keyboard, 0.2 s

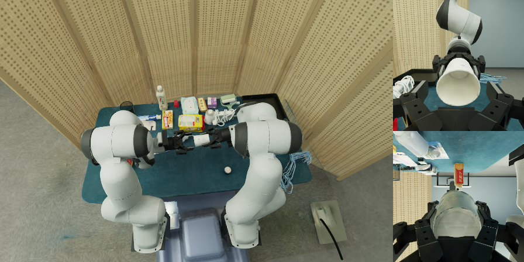R 34 1020 567, -97 19 -14, 14 0 -99, 59. L -31 1018 559, 99 0 15, 15 0 -99, 85. Camera 1228, 0 85 52, 100 0 0

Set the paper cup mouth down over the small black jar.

R> d21 s15 i1 l8 L> a18 r6 s3
